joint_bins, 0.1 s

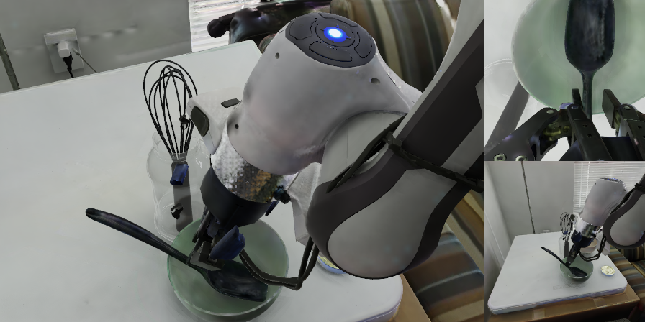R joints 4 38 10 -123 -12 181 -6, 611 190 92, 32 17 -93, -47 89 0, 28. Camera 329 478 683, 41 -54 -74, -80 -61 0

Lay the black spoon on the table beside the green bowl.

128 132 128 131 127 129 128 82
